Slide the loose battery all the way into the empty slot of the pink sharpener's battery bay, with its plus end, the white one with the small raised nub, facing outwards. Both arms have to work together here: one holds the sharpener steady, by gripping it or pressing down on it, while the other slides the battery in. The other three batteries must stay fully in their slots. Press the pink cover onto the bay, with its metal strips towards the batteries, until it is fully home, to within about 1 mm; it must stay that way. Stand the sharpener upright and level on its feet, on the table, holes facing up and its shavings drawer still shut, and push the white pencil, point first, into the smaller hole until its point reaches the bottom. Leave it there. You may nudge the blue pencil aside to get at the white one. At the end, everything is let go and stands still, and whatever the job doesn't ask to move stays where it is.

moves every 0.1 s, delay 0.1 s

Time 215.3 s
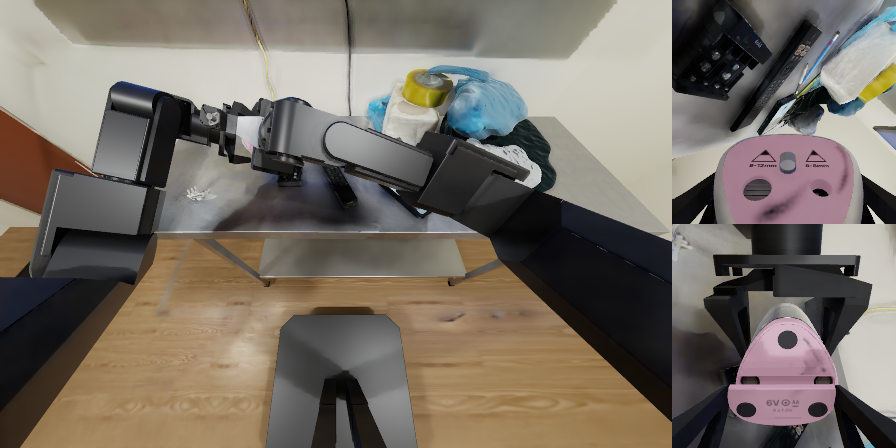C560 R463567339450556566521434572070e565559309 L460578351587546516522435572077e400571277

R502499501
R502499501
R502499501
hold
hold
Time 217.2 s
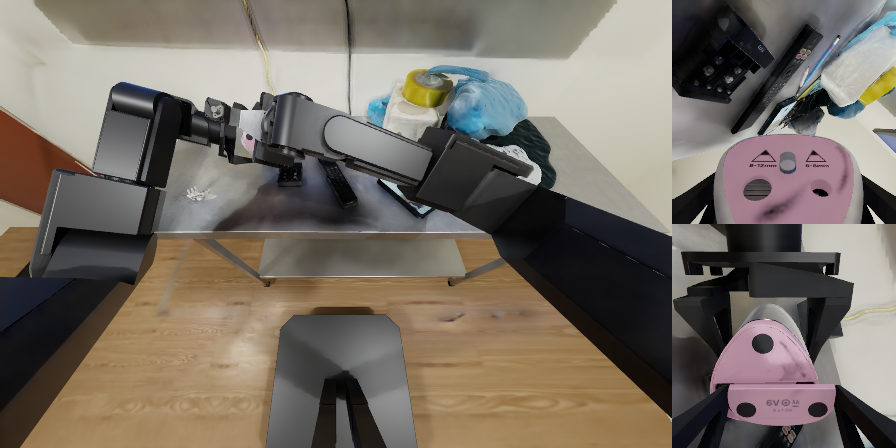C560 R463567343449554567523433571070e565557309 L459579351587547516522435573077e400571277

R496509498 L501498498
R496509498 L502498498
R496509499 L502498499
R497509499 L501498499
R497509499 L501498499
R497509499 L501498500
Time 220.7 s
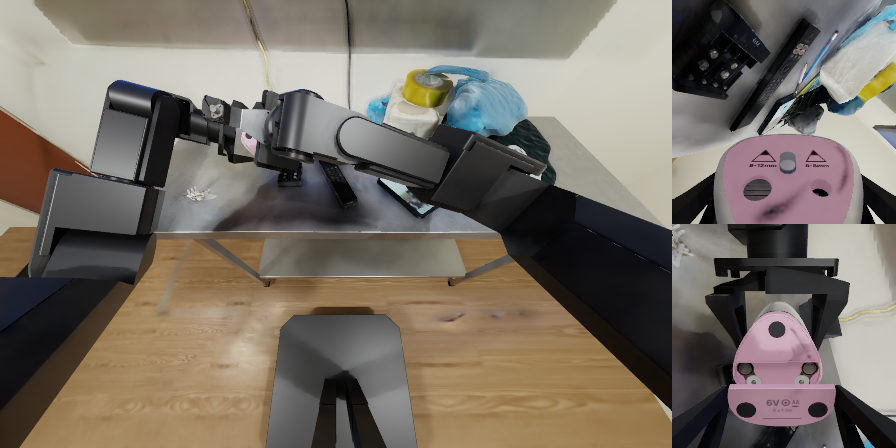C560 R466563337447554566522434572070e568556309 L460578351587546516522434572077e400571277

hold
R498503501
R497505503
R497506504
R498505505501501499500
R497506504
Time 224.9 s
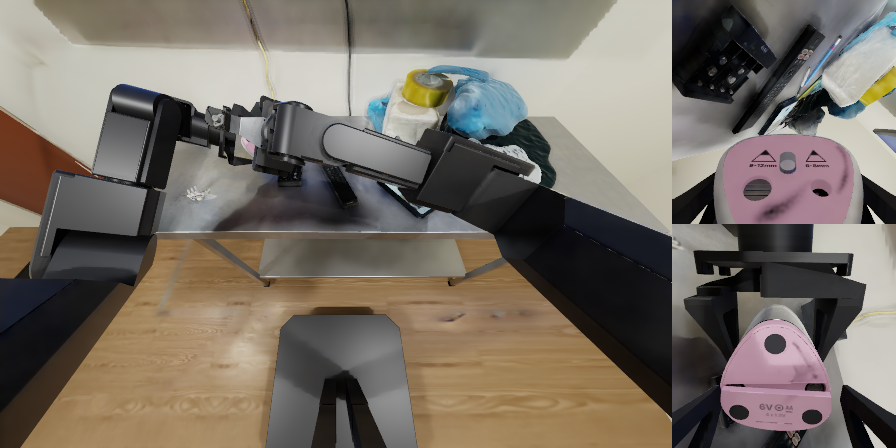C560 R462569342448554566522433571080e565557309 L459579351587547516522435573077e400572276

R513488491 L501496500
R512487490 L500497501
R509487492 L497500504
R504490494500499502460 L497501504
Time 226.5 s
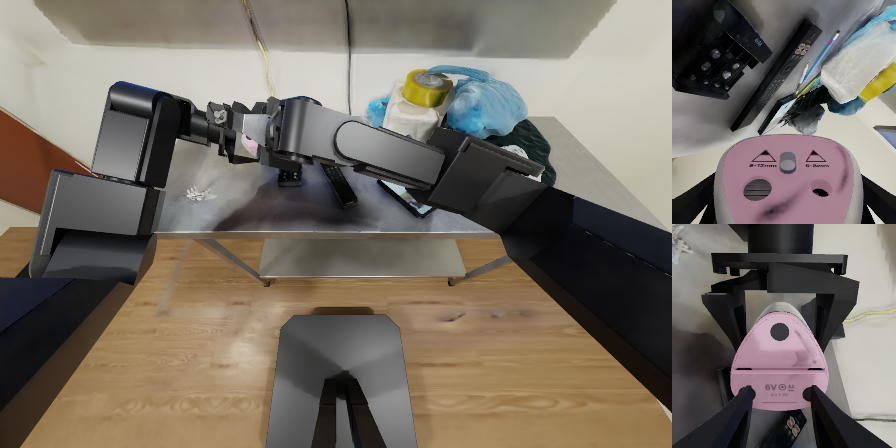C560 R465566340447554566522434572039e568557309 L460578350587546515522434572077e400571277

R495510510
R494509507
R495509506
R496508504
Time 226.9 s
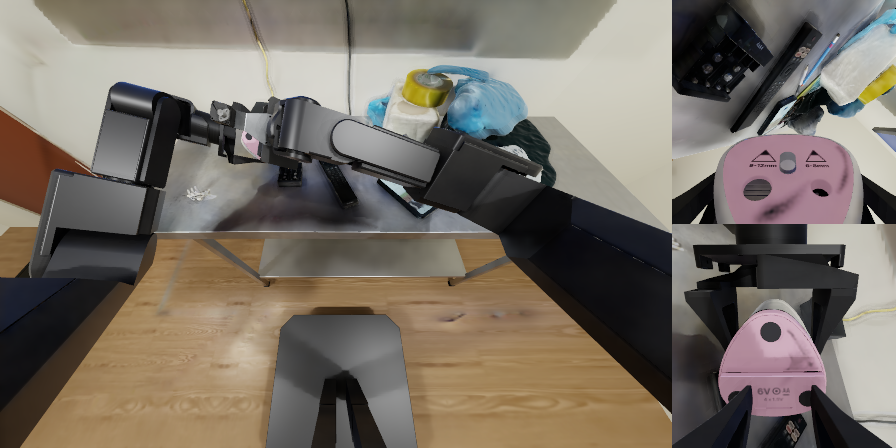C560 R464568342447554566523434572039e567557309 L459578351587547516522435573077e400571277

R496507503 L501499499
R501500496500501498481 L501499499
R506494490500501498481 L501499499
R504493490501499499489 L501499499
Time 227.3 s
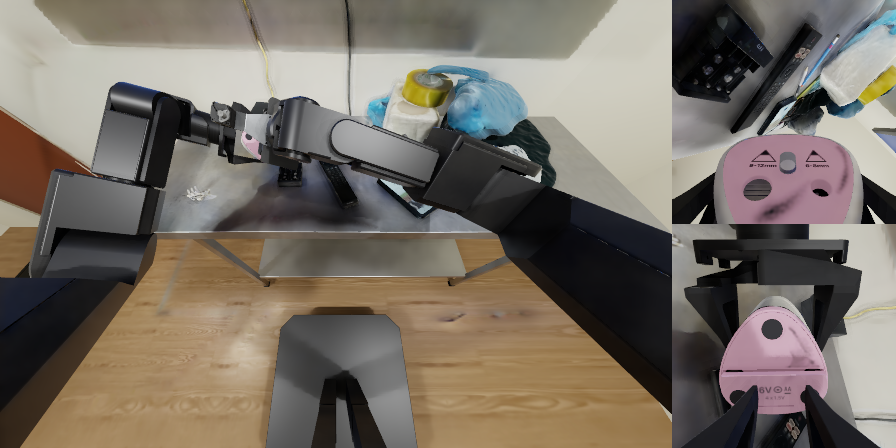C560 R465568341449555566522434572019e567557309 L459578351587546516522435573077e400571277

R500496494
hold
hold
hold
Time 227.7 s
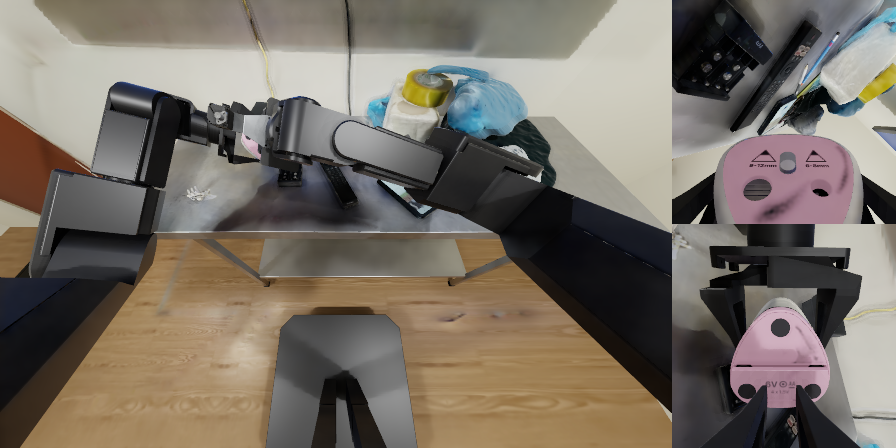C560 R465567339448555566521434572019e568557309 L460578351587546516522435572077e400571277

R500501501500500500521
R500501502500500500521
R499504504500501499512
R497506507
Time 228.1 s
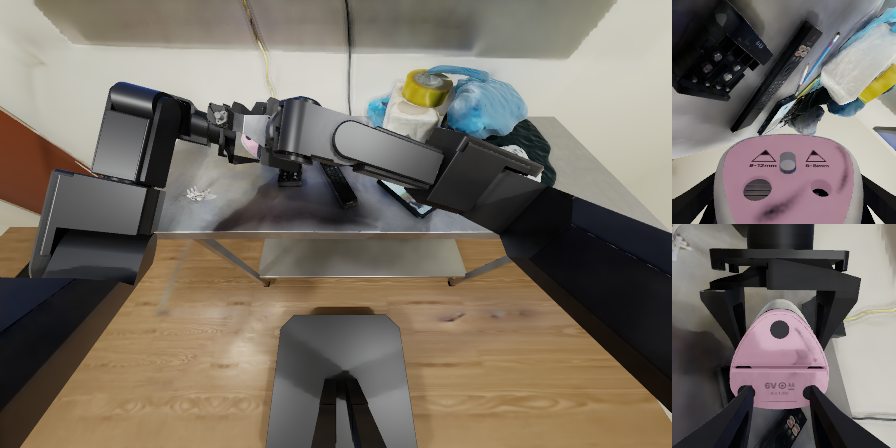C560 R465567339447554565521434572039e568557309 L460578351587547516522435572077e400571277

R495508509
R494511510
R493510507
R493509506
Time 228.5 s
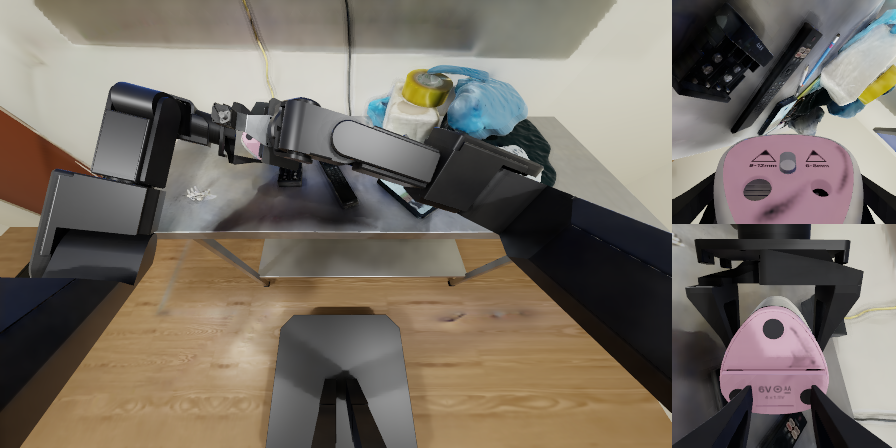C560 R465568342448554566522434572039e567557309 L459579351587547516522435572077e400571277

R494508504
R496506502
R501497495500500499481
R507489487500500499481
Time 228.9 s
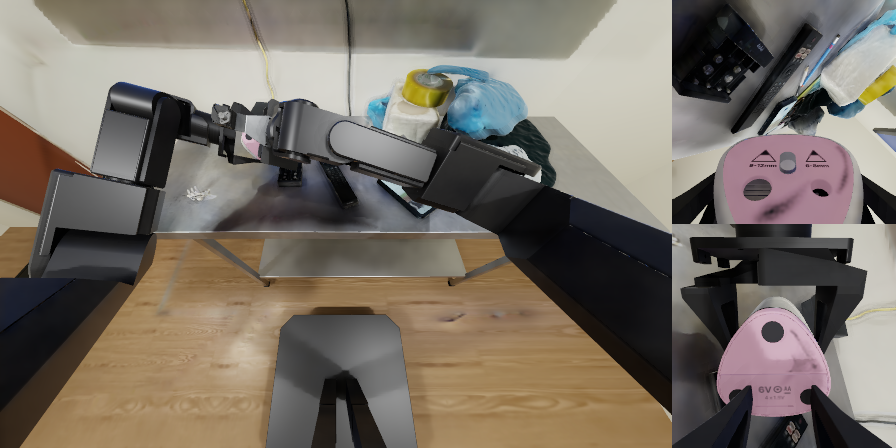C560 R464569342448555566521434572031e567557309 L459578351587547516522435573077e400571277

R504489488501499500489
R499491492
R499495499
R499496500
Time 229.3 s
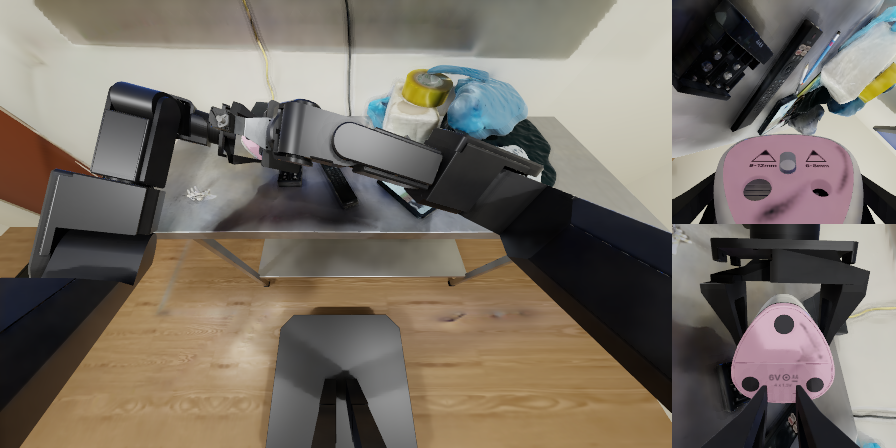C560 R466568339449555566520433572019e568557309 L460578351587547516522435572077e400571277

R499496500
R499496500
R499496500
R499497500
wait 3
R502496496
R503493493
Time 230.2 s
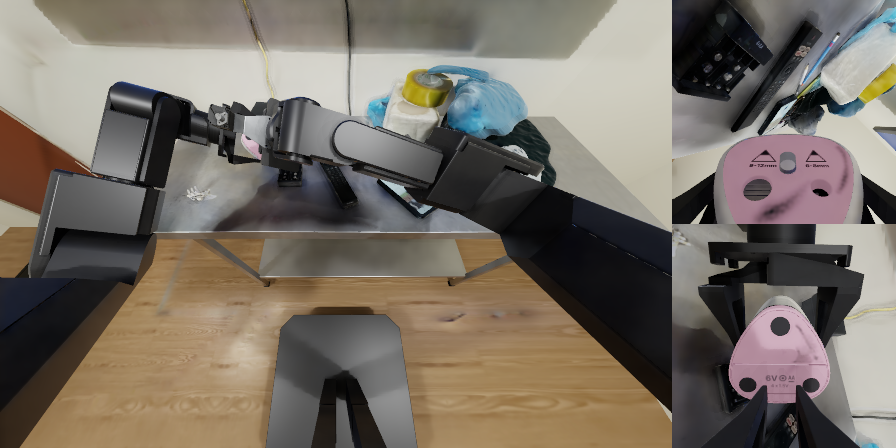C560 R466567339448555566520433572019e568556309 L460578351587547516522435572077e400571277

R508485487 L501500499502501501490
R513480484 L502500498505501501490
R520480487498500502500 L503500496511501504490
R524484491496501502500 L503503494515502505490
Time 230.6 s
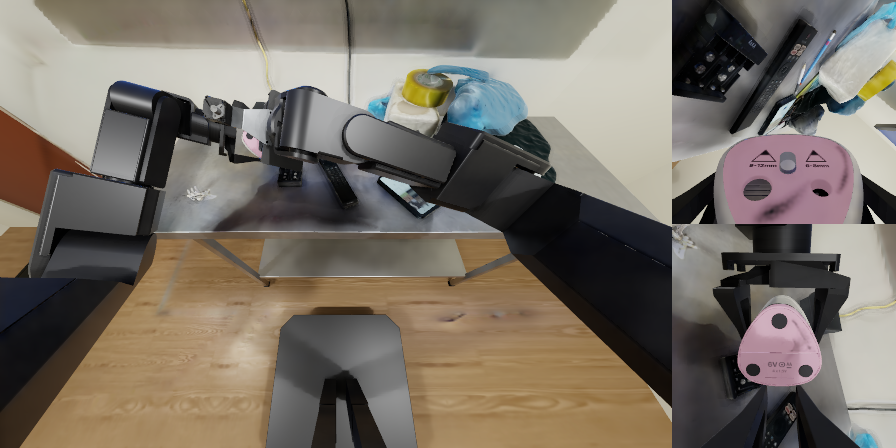C560 R470560333448555565521435573019e572555309 L461576351586547519524429566077e400572276

R532496504493503501496 L503505491516503506490
R533502512492503502500e534491495 L502505491516502506490
R527504514494504501500e527490496 L499503492511501505490e499510487
R528506514494503500500 L497502493510500505490e499509487
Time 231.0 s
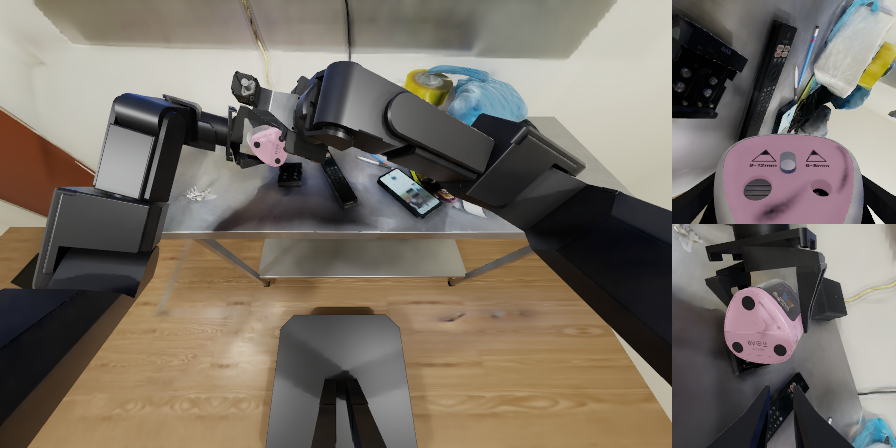C560 R482559337450560562526442577016e582553307 L463578349583549525533419549077e400576272

R527510512491502501500 L500501494513501504490
R529509517493504500500 L501502493512502504490
R531511519492505500500 L500504493511501504490
R532513520490505501500 L498504494513501506490
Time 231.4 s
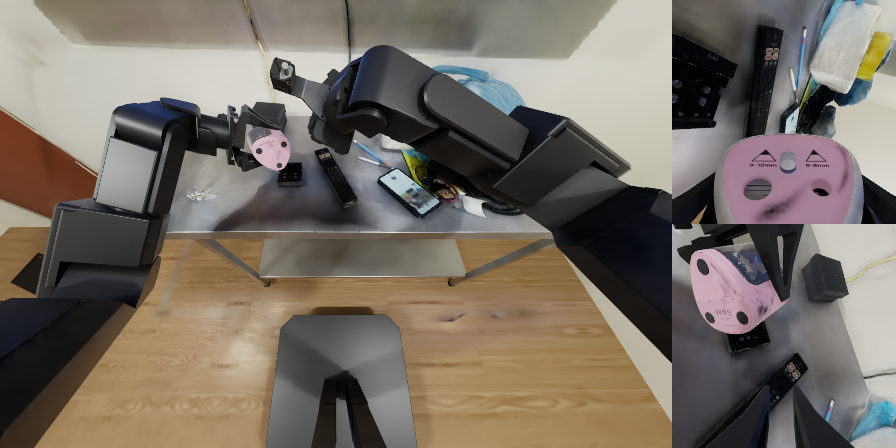C560 R490561339448565555527451583016e591551304 L465577348582548532537413533077e399578268

R532512521492506501500 L498504493511501505490
R534515522491506500500 L497504493511501505490
R532517519489504501500e522494490 L499504493513501506490
R532515520490506500500e519495491 L498505492510501506490
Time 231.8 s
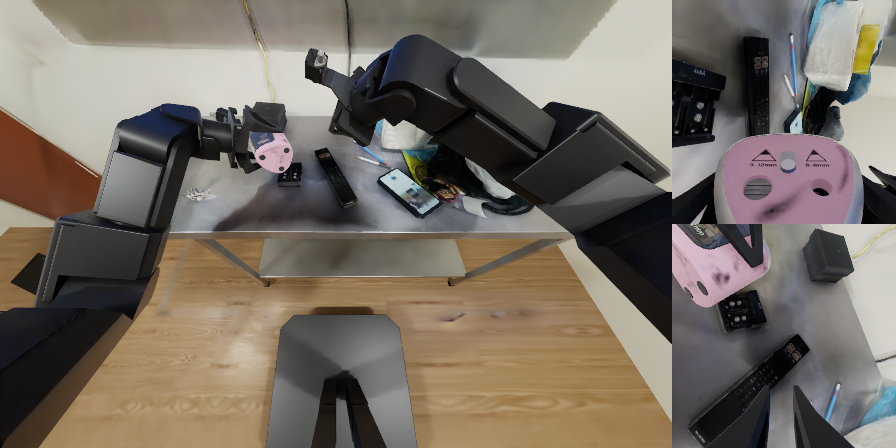C560 R500563345447569549531462587016e599549301 L466576347580546539543411516077e399580264

R535516522491506499500 L499506492511501506490
R532515520490505501500 L499505494514501506490
R531515520491506500500 L500505492510501505490
R534518522492506500500 L499507492510501505490
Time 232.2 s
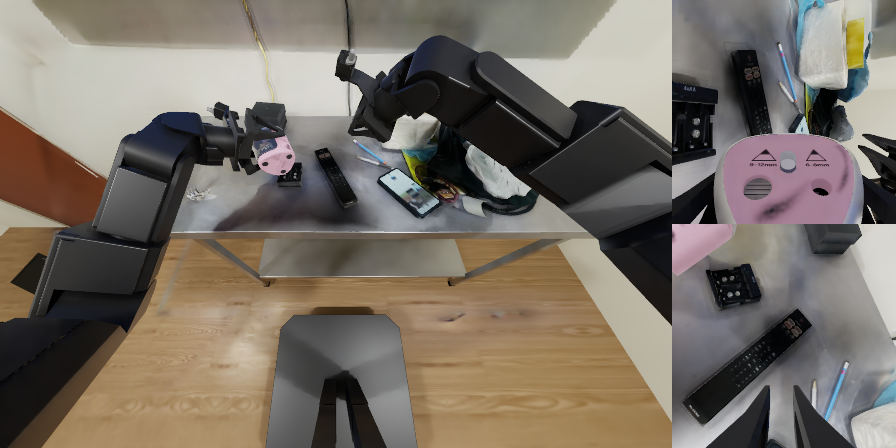C560 R512568351449574544535471589016e606548298 L467577346578544545549413501077e397582260

R532521519491505501500 L500504492513502506490
R531520518491506500500 L499505492510501505490
R532522519491506501500 L500507492510501506490e499506486
R531524518490505501500 L501507492513501507490e499507484
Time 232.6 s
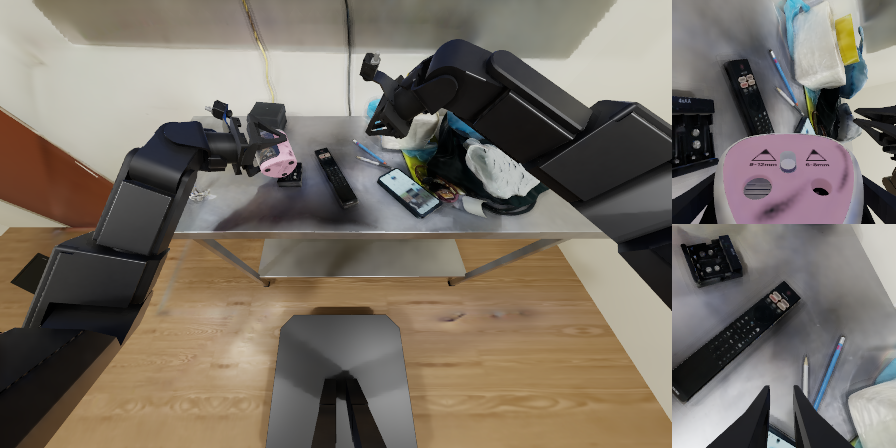C560 R520572356448577538537480591016e610546295 L468577345575541552555418484077e397583256

R532525517490506500500 L504506491510502503490
R533526517491506500500 L504507491511502504490
R533527516490505501500 L503508492514501506490
R531525515490505501500 L504508490510502504490
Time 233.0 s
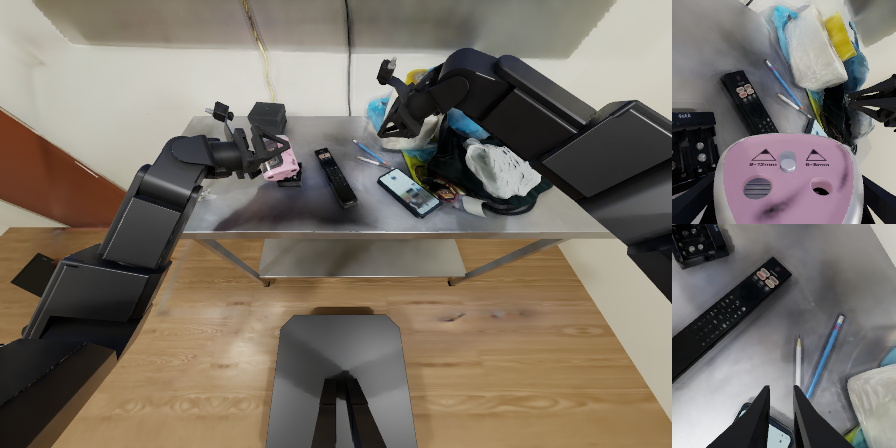C560 R530578361448579531540490591016e612546294 L469577343574534558559427467077e397585252

R528529516491506500500 L505510488511502505490
R522531514492505500500e495509500 L505510489516502507490
R512535512493504500500 L506512486516503507490
R501537509495503500500 L504512487516502507490
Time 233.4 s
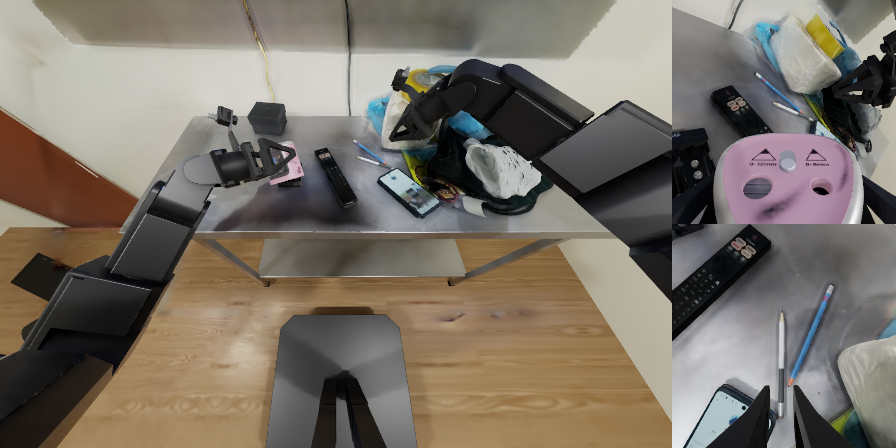C560 R538586367448581527544498590016e611547294 L473578340574526562563441450077e397587248

R493534506497501499500 L505512488516502507490
R492532504497501499500 L505513488515502508490
R496529502497501498500 L504514488515502507490
R498526500497501498500 L503514489516502507490
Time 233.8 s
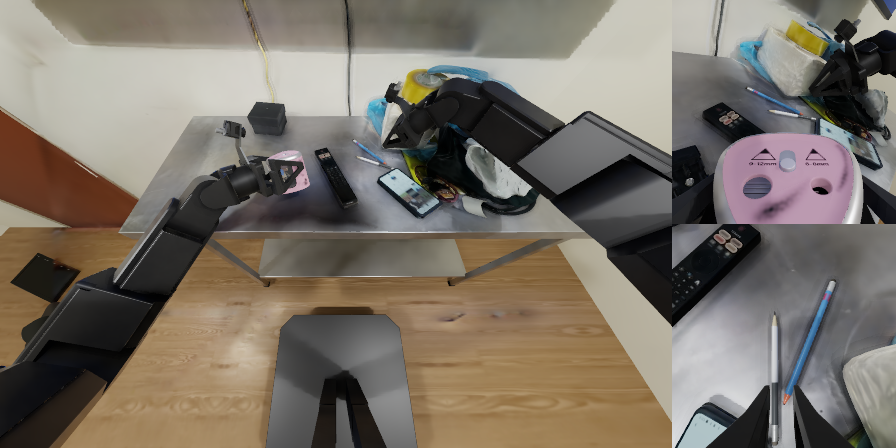C560 R534593369447581527545499589016e607550295 L477580336574516565566462435077e396588244

R501519499498501498500 L503516489515502508490
R502515498498501498500 L503515489515502507490
R502513497498500498500 L503515489514502507490
R502513497498500498500 L503517490513502507490
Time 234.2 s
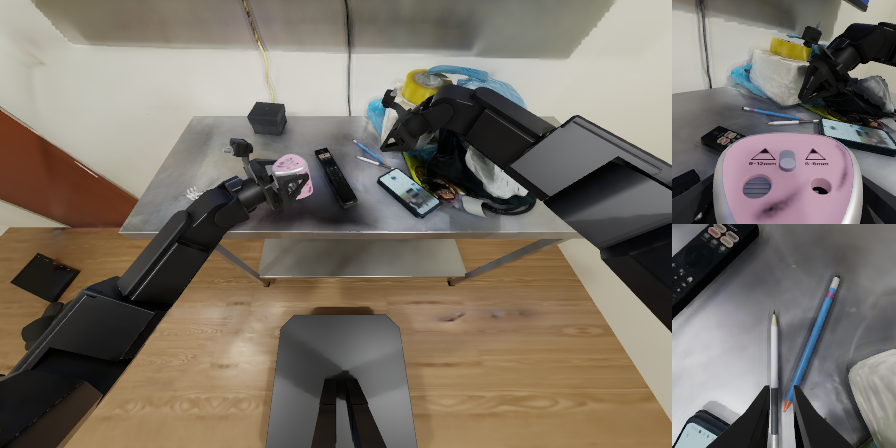C560 R534595370448581527545499589016e606551296 L479582333575506566566487426077e396589241

R502513498498500498500 L502521492510502505490e504506489
R502513498498500498500 L501526494505501503490e505507489
R501510498 L498521497
R500505498 L499518498
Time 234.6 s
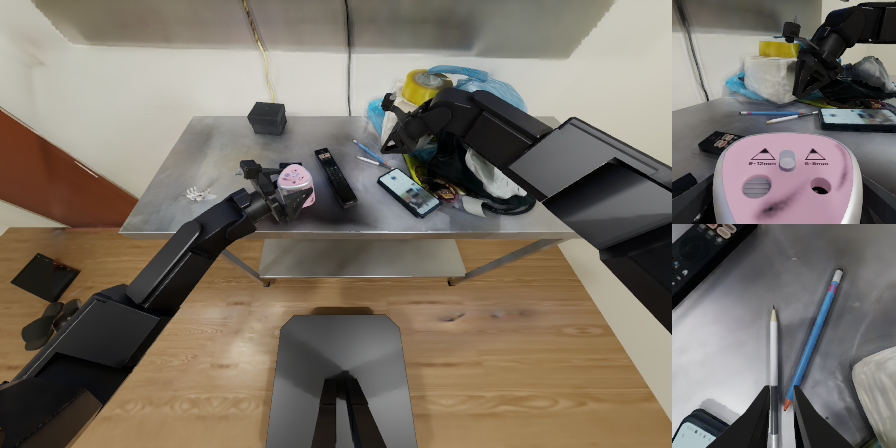C560 R535597369449582526545500589016e606552296 L480589331576503565565500424077e397590238

L500515497
L500517497
L501516497
L502512496
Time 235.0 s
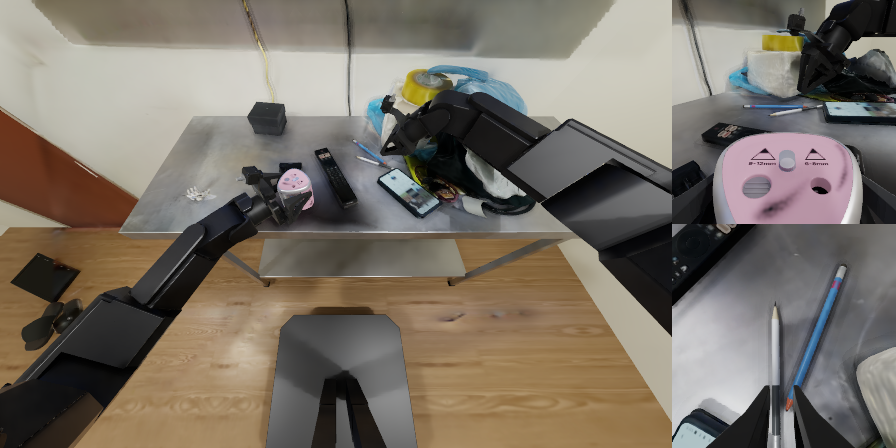C560 R534598369449582526545500589016e606552296 L479591332575502566566500425077e398590238

L502512496
L501512496
L501514496
L501513496
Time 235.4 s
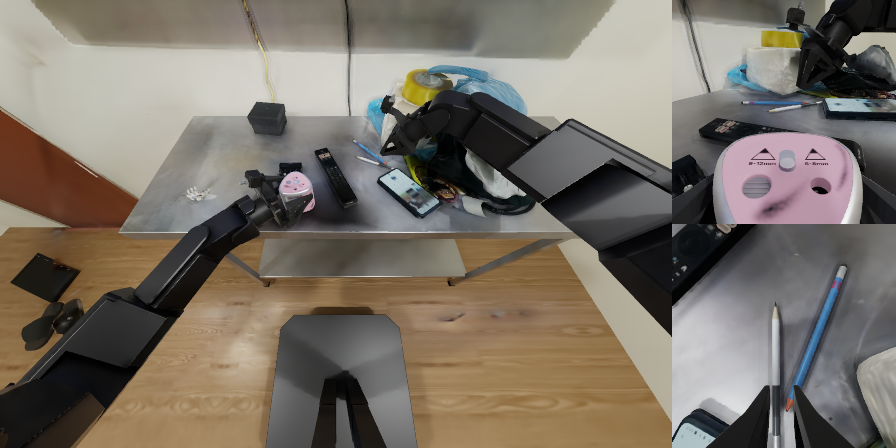C560 R534598369449582526545500589016e606552296 L479594332576502565566500424077e398591238

L501511496
L501508496
L501507495
L502506495
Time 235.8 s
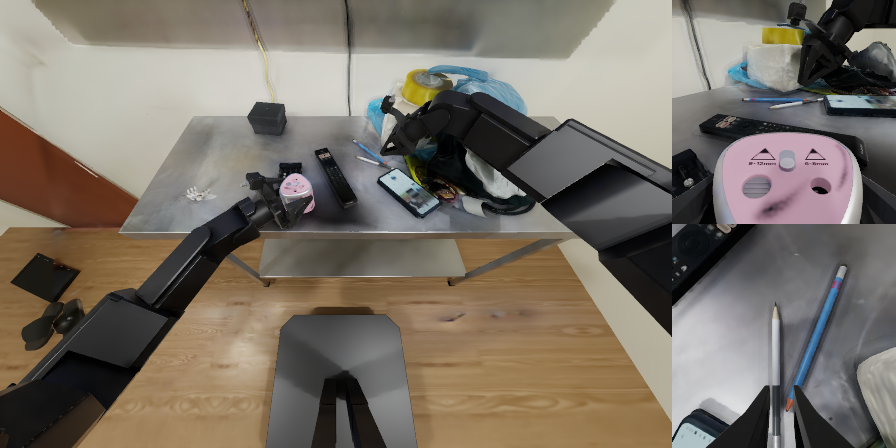C560 R534598369449582526545500589016e606552296 L479595332575503566566500425077e398591238

L502506495
L502506496
L501506496
L501504497
L500504498
L500503498
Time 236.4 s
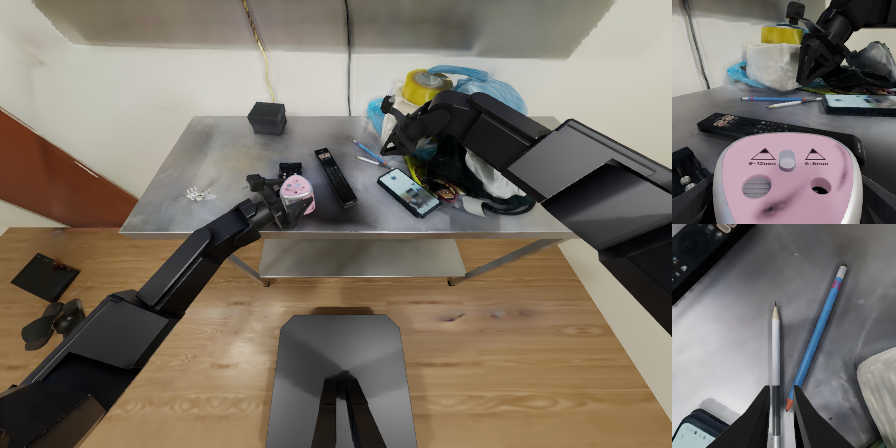C560 R534598369449582526545500589016e606552296 L479595331576502566566499424077e398591237

L500503498
L500503498
L500503498
L500503499
L500502499
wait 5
R498503501 L500500500500500500524
R496505501 L500499500500500500524
R493511502 L500498500500500500520
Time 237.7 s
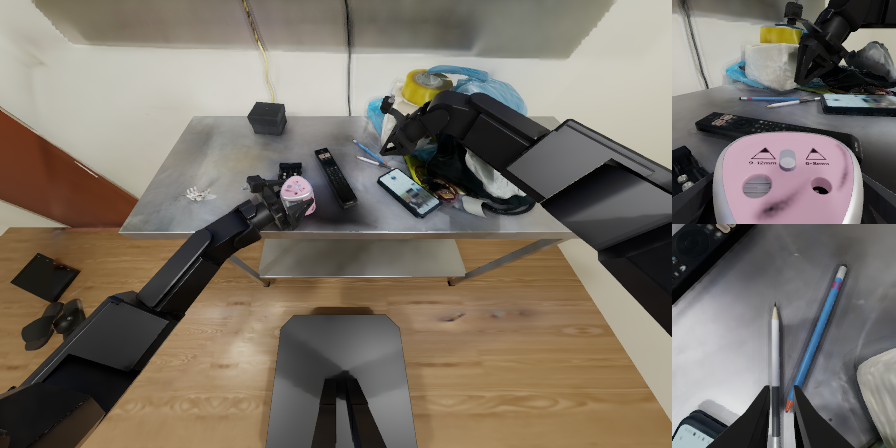C560 R534598369449582526545499589016e605552296 L480597330576503565565499424096e398591236

R491514502499499500500 L500495503
R492516502 L496493501
R493514503 L493492498
R497512502 L484491492
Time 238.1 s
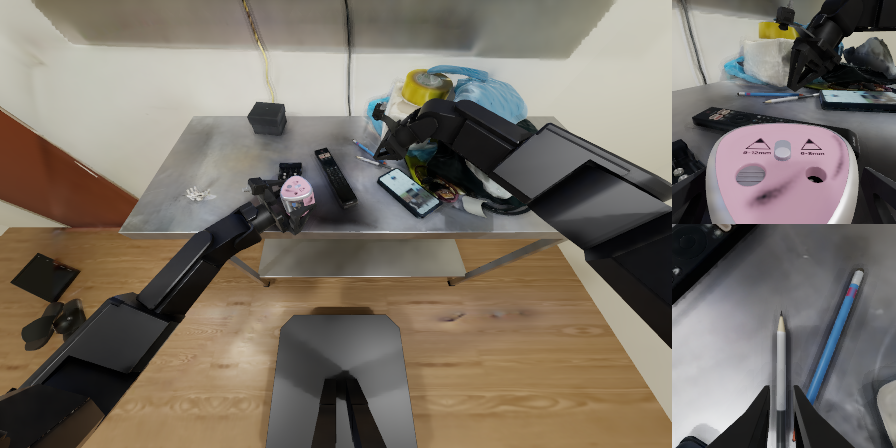C560 R530604370448582525544500590016e602554298 L480598329576504565565498424099e397590235

R498511501 L478488487
R499510501 L470485485
R499509501 L469483483
R500507501 L469478483
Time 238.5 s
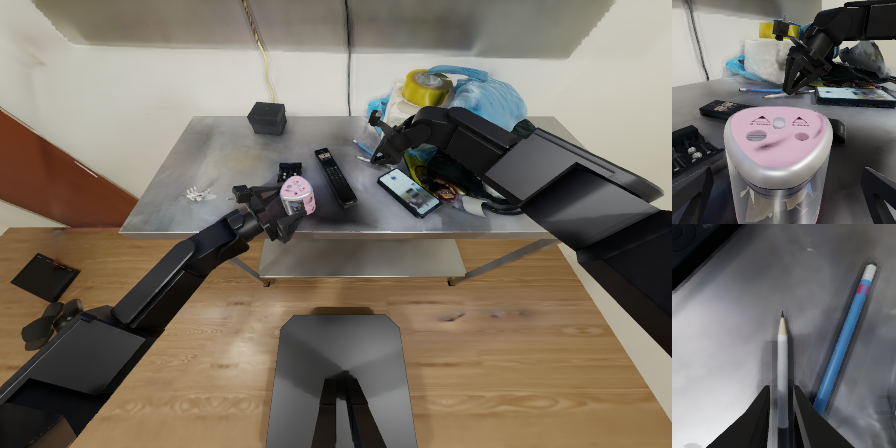C560 R528607370449582525544500590016e600555298 L472596322576504565565497424099e391585228

R501506502 L468474485
R501504501 L478477493504500501500
R501504501 L480475495503500501500
R501504500 L478471494
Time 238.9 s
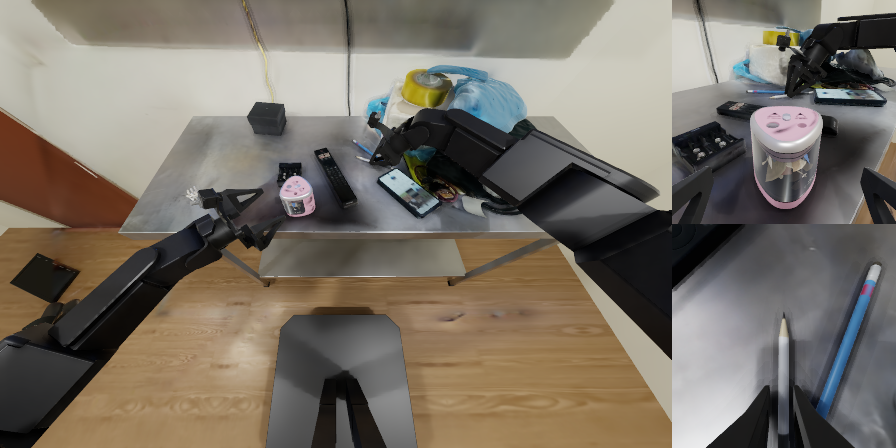C560 R528608370448581525543500590016e600556298 L463590317576503565565496424099e383576222

R501504500 L475471492503500502500
R502504500499500499485 L478474495503500501500
R502504500499500499485 L484476496
R501504499499500499494 L486479498
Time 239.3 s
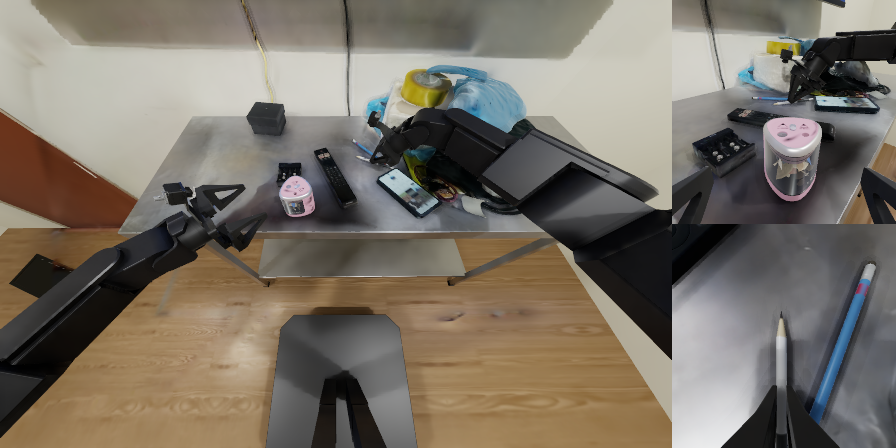C560 R528608371448581526544500590006e599556299 L455583314576504565565497424099e378569218

R501504499499500499494 L489482498
R501504499499500499494 L490484499
R501504499 L492485499
R501504499 L493485500
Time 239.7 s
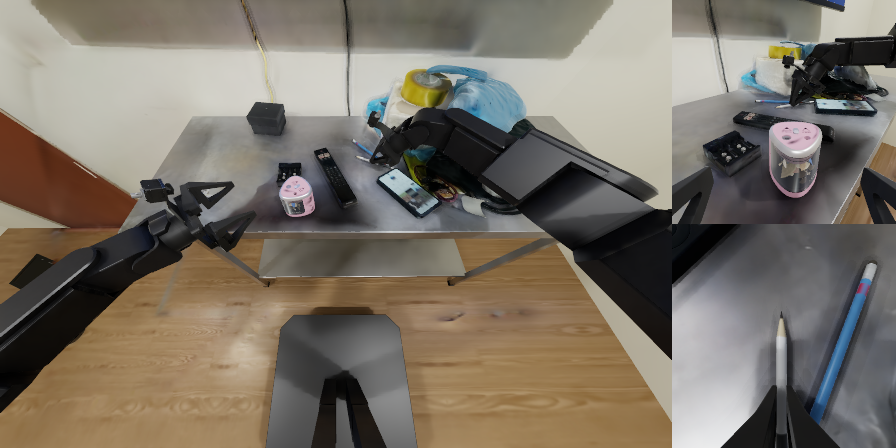C560 R528608371448582525544500590006e599555299 L452580312576504565565497424099e376564217

R501504499 L494485500
R501504499 L493485500
R501504499 L493486500
R501504499 L495488501
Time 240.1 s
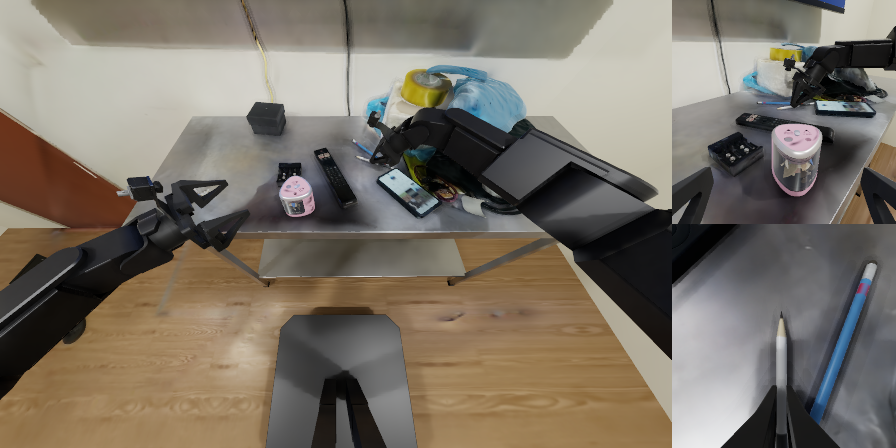C560 R528608371448582525544500590006e599555299 L450577311576504565565498424099e375561216

R501504499 L497489502
R501504499 L498490502
R501504499 L499490502
R501504499 L499491502
R501504499 L499491502
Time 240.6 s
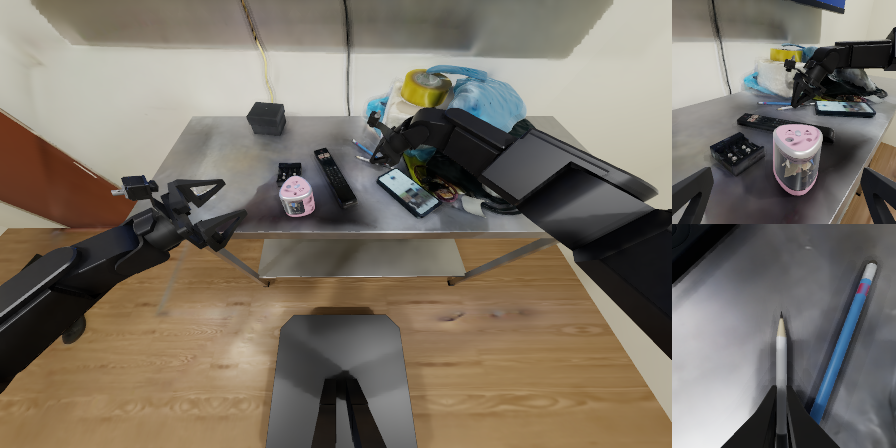C560 R528608371448582525544500590006e599555299 L450577311576503565565498424099e374560215

R501504499 L498492502
R501504499 L499494502
R501504499 L500497501
R501504499
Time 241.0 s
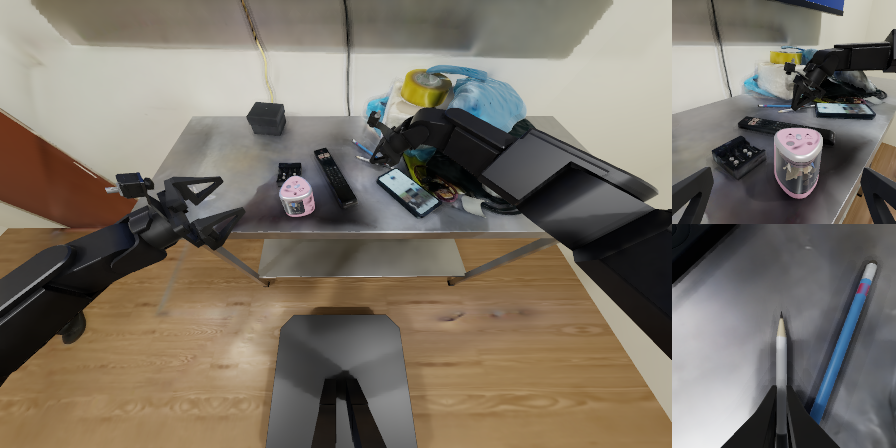C560 R528608371448582525544500590006e599555299 L449575311576503565565499424099e374559216

R501504499
R501504499
R501504499
R501499499
R502495499
R503483498
R504471497
R501461497503497501494
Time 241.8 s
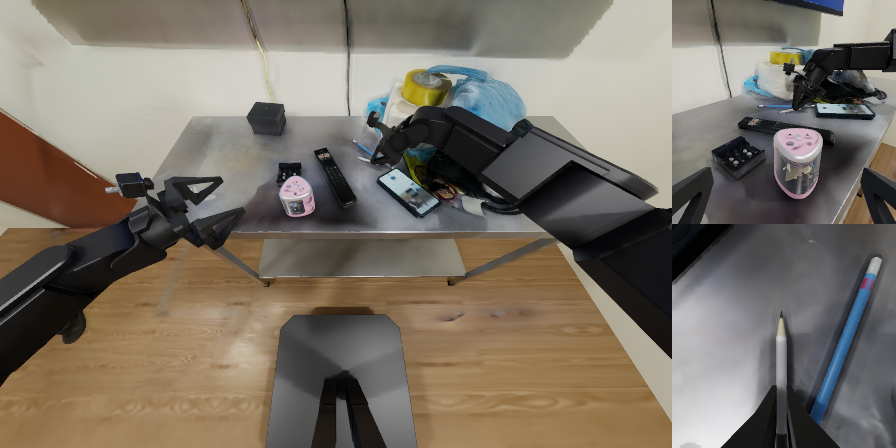C560 R529607369451584522543502590006e600554299 L449575311576503565565499424099e374559216

R499455499506495500494
R493453498510492498494
R489456494513488496494
R488463490514485494494
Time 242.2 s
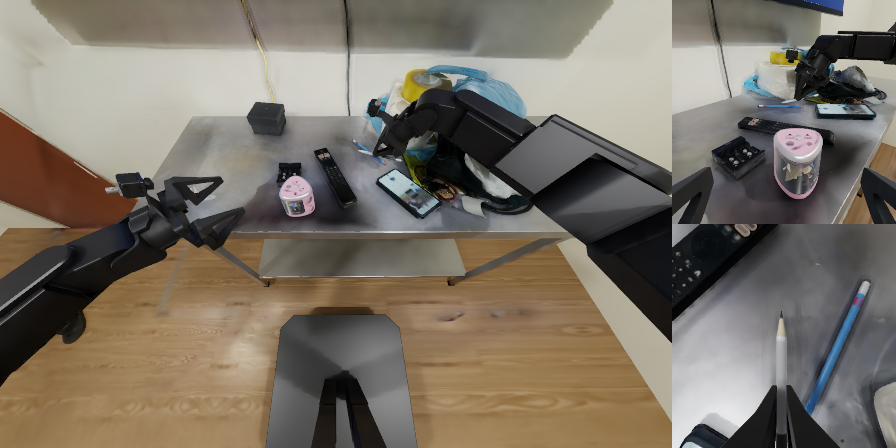C560 R527595367453585525535492593006e602550299 L449575311576503565565499424099e374559216

R489466488513485493494
R490467488513485492494
R489466488514485492494
R489467488514485492494e503487502
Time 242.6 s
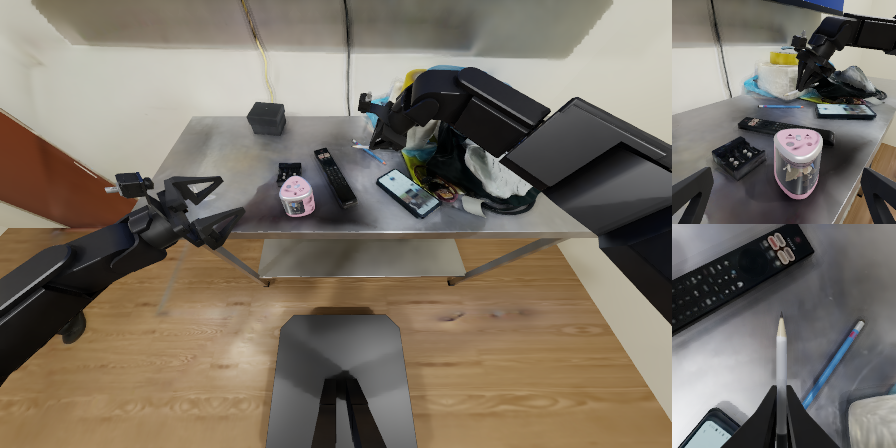C560 R523587363458586529514474596006e603546300 L449575311576503565565499424099e374559216

R489468487514485492494e502487502
R487467488513485493494
R486463488514485493494
R487464488514485493494
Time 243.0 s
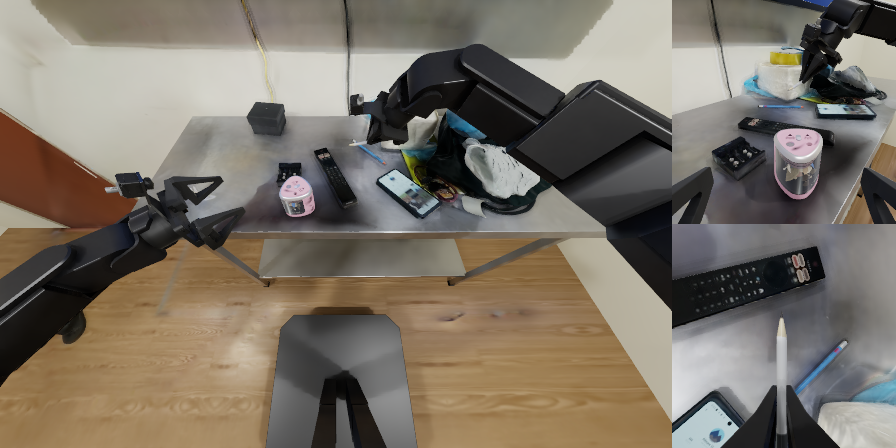C560 R521578359463586536491458591006e603541302 L449575311576503565565499424099e374559216

R485469484513483492494
R485474485514484492494
R483476486514484493494
R483481483512483492494
